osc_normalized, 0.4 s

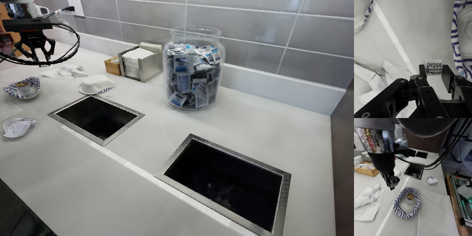R 535 285 99, 0 2 -100, -91 42 1, 28. Camera 233 -598 389, 66 45 -60, 58 -82 1

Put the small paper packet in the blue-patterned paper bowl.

[-0.234, 0.145, -0.015, -0.003, -0.004, 0.199, 0.61]
